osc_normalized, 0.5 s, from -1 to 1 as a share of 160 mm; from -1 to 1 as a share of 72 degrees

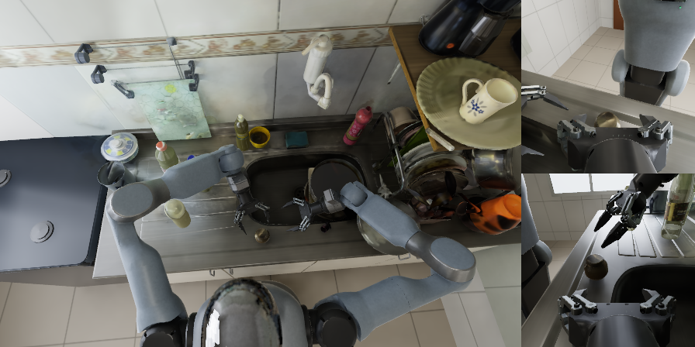R 359 -145 201, -12 85 -51, 99 11 -5, 95. L 316 -36 252, -68 -27 -69, -35 94 -2, 95. Camera 70 -37 1266, 43 -2 -90, -7 -100 -1

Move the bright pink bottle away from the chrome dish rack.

[0.581, -0.615, 0.175, -0.148, -0.001, -0.483, -0.87, 0.096, 0.263, 0.194, -0.002, -0.043, 0.170, -0.85]
